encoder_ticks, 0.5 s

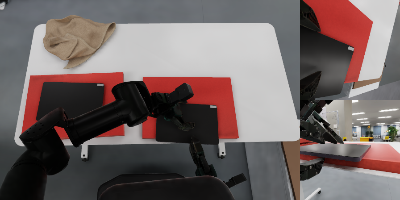R joints 41 -34 30 -112 -107 -25 25, 270 -169 37, 95 23 -23, -22 -5 -97, 38. L joints -48 16 -74 -86 40 42 -18, 378 -183 26, 3 -72 -70, -97 -20 16, 96. Camera 147 15 884, 33 -3 -95, -3 -100 2
2515,1661,2389,775,836,1760,2330,38,1505,2226,1203,1074,2506,2521,1839,96

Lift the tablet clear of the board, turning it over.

2515,1661,2389,775,836,1760,2330,38,1522,2240,1195,1031,2513,2540,1861,96
